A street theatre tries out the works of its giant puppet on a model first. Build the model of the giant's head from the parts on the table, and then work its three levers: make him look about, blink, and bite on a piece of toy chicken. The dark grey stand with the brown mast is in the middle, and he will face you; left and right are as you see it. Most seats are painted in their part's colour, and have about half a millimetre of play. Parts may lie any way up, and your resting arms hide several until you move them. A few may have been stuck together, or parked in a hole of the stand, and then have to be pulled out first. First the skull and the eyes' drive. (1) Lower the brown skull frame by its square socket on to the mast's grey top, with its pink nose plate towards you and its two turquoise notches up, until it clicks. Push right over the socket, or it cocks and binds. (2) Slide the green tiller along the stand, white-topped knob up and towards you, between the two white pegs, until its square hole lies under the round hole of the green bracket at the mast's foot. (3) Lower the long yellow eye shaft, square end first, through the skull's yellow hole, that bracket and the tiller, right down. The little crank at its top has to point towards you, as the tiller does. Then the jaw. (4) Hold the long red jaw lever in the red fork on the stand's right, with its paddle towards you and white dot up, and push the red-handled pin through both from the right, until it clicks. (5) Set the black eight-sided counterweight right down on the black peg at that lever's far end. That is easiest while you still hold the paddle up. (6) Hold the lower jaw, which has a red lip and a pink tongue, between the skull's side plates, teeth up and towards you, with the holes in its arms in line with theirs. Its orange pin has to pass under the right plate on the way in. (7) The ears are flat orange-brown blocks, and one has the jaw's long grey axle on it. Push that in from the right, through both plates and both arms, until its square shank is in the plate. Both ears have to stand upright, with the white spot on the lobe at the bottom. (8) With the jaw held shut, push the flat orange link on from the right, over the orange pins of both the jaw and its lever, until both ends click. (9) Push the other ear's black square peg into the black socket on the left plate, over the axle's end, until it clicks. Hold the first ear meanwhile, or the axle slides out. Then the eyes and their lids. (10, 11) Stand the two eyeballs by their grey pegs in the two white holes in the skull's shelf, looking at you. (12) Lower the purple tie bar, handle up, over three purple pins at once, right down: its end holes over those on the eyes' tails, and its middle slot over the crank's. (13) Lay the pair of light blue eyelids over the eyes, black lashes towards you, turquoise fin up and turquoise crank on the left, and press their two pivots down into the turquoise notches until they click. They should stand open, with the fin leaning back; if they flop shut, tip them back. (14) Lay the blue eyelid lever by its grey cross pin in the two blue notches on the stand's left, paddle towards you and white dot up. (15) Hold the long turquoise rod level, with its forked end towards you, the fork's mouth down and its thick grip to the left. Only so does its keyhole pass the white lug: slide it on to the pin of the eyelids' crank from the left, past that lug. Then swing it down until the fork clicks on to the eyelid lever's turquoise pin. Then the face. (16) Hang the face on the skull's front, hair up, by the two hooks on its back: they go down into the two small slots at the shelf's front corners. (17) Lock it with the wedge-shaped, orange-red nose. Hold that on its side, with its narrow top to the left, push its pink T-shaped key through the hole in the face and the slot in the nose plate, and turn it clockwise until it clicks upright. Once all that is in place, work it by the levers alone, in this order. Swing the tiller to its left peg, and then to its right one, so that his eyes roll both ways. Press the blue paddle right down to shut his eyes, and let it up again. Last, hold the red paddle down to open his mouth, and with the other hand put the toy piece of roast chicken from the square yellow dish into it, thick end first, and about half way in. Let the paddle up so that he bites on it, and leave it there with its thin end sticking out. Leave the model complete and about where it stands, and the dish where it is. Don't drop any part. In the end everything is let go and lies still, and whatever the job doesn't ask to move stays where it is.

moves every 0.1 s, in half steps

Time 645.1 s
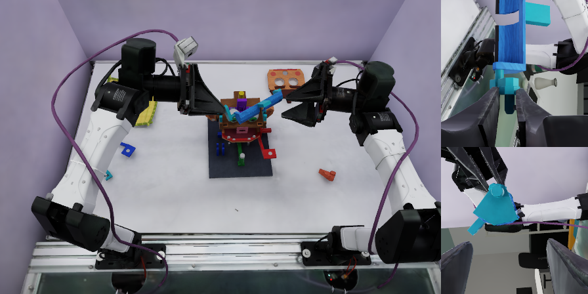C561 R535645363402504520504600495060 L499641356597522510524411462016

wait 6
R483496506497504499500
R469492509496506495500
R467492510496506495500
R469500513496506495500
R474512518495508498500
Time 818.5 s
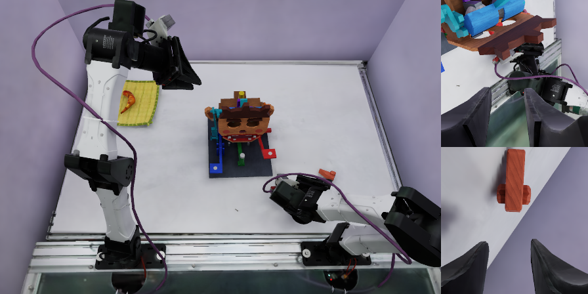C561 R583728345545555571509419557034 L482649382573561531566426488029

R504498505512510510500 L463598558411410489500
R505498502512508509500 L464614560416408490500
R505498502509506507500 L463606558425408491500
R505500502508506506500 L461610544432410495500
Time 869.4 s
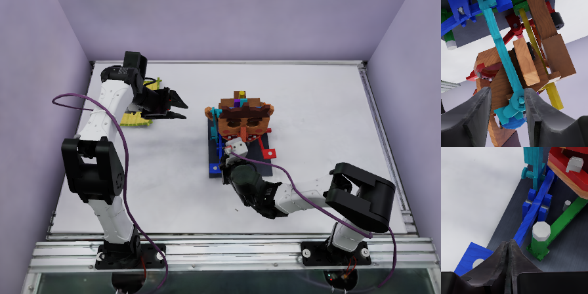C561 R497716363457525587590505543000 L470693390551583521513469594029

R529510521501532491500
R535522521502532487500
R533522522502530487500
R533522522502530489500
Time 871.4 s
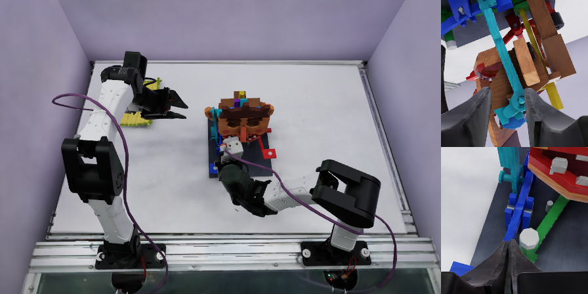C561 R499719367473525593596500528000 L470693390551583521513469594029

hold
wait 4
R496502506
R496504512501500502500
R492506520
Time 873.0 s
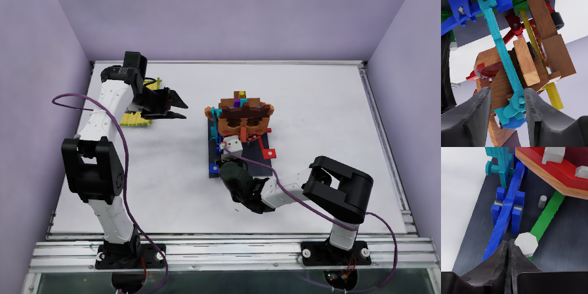C561 R500724370475529592596497527000 L470693390551583521513469594029

R475476526505498509500
R475476526505498509500
R475476526505498509500
R475476526505500509500
R475476526505500509500
R475476526505500509500
R477476525505500509500
R497484514505506507500
R516492503504512505500
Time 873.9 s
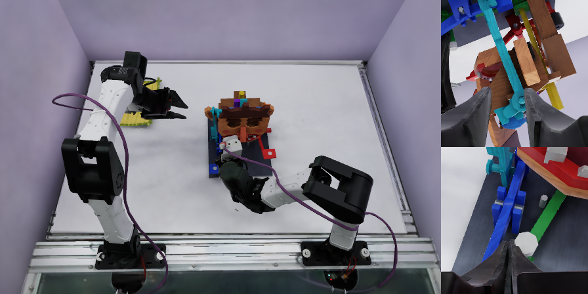C561 R500725370475529592596497527000 L470693390551583521513469594029

R521490505505518507500
R528490507505522509500
R531488508507522508500
R532490506506520506500
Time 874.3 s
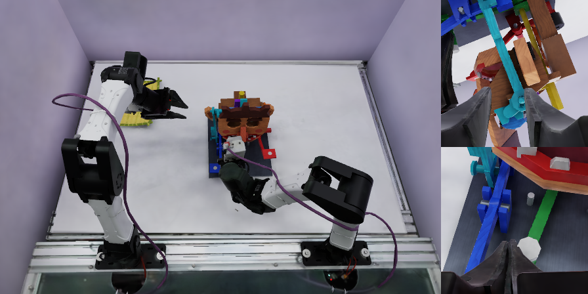C561 R504725370481528594598498520000 L470693390551583521513469594029

R533492503504518505500
R530490502504518505500
R532486501505518507500
R534484500504518505500
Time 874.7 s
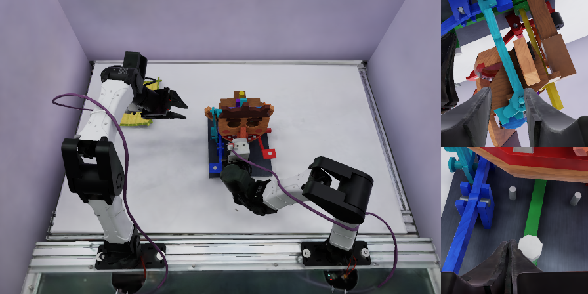C561 R508726370487528595599499514000 L470693390551583521513469594029

R537484502503518503500
R537484502503518503500
R537486502503518501500
R539488501503518501500
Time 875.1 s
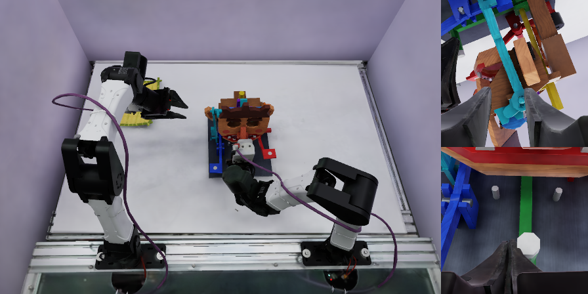C561 R511725370492528596600500508000 L470693390551583521513469594029

R539490503503518501500
R539490503504518501500
R543490506504518499500
R543490508504520499500
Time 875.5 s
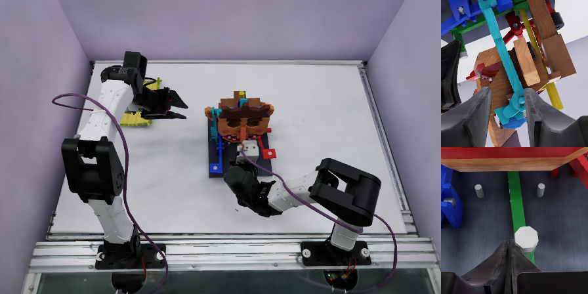C561 R515726369498527596600500503000 L470693390551583521513469594029

R544488510503520501500
R542486510503520501500
R535488509502516499500
R533490509502514499500
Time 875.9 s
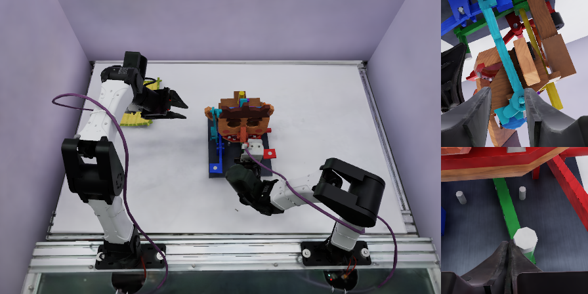C561 R519725370503527596600501497000 L470693390551583521513469594029

R532492507502514499500
R533490509504514499500
R533490509504514499500
R533488509504514499500
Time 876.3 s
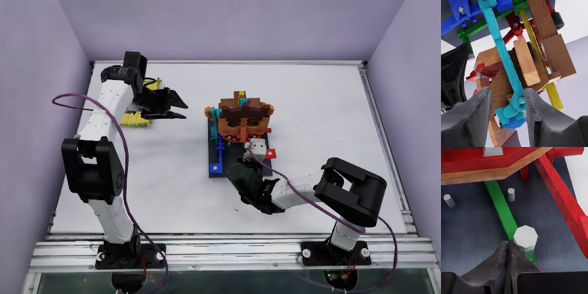C561 R521725371506527596600501494000 L470693390551583521513469594029

R529488509504514499500
R524488508504512499500
R519488506502510499500
R517488505502508499500
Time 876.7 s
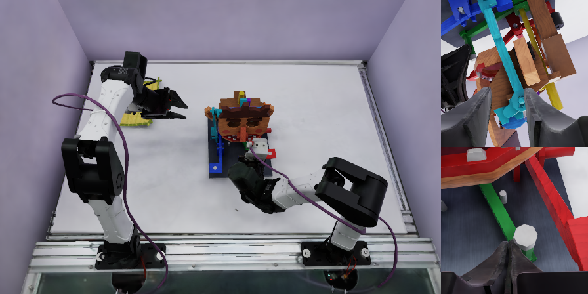C561 R523725371509527596600501491000 L470693390551583521513469594029

R515488505502506499500
R513486506504506499500
R510488505504506499500
R508492504
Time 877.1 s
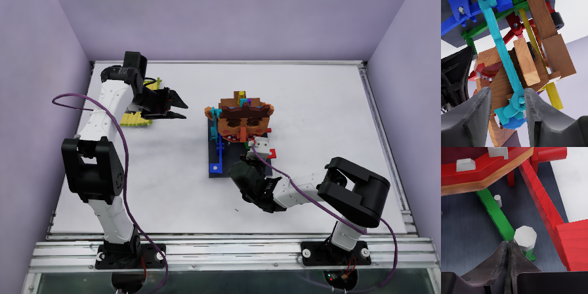C561 R524724372511527596599501489000 L470693390551583521513469594029

R505496502
R503496501
R503496501
R503498501
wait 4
R499496503 L503518490508506516471
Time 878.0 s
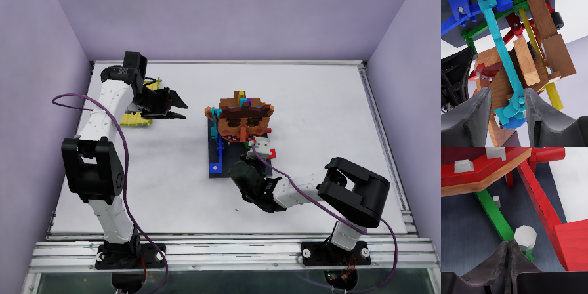C561 R525724372511526596599501488000 L470693390551584521513469594025

R495496504501498497500 L504536482516510533471
R496496499 L521558446522520549481
R494494496 L542564415528532560500
R495494491 L565566396532540559500
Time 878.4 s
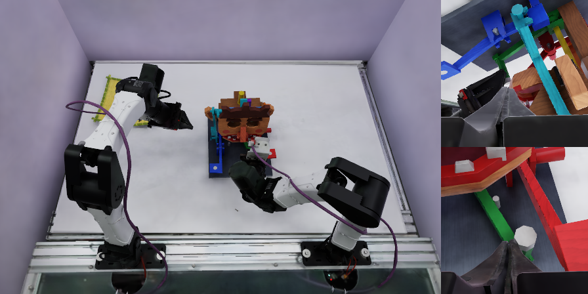C561 R525724372511526596599500488000 L476702379536591520530469590000

R493494487 L575568396535542556500
R498496482 L576572415533536545500
R503498480499502496500 L575574431531528540500
R500502464497500497500 L555556459529518528500
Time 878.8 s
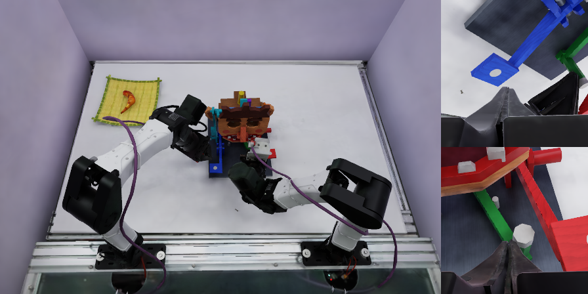C561 R525723370512525596599500488000 L490714360522595522558469575000

R495506451492496496500 L541538477526508518500
R489494453491496503500 L515516501520500510500
R482484462490494512500 L501504515517494505500
R477470472487494522500 L493498517512492504500
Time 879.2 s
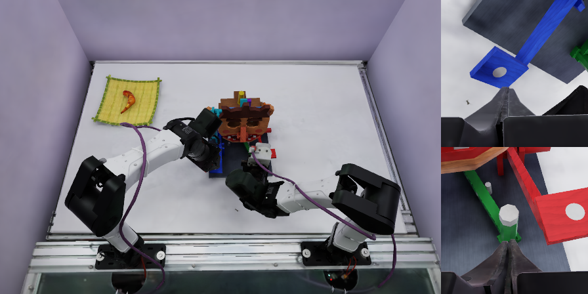C561 R526721365513527596599497487000 L494718357519595526563468571000

R473462478485494529500 L494498513510494503500
R468454477479492535500 L493498509508494504500
R465454474472488542500 L494498506507496502500
R476446481467488550500 L496498506507496502500
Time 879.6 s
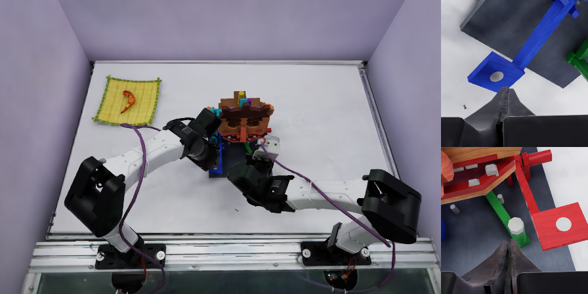C561 R525710364510532594598512486000 L494717358517594529562467571000

R490440489463490558500
R509432490459492568500
R514426485454492574500
R528410471458490585500
